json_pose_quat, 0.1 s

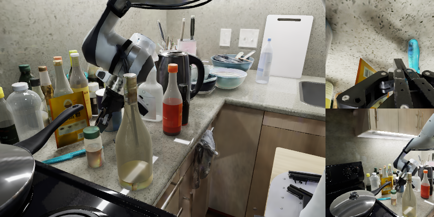R 653 -2 35, 35 39 -85, -63 77 9, 0. Camera 159 469 422, 43 -81 -41, -88 -47 0
{"arm": {"position": [0.653, -0.002, 0.035], "rotation": [0.237, -0.309, 0.912, 0.131], "gripper": 0.000}}

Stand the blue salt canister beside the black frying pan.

{"arm": {"position": [0.636, -0.011, 0.091], "rotation": [0.230, -0.230, 0.940, 0.105]}}
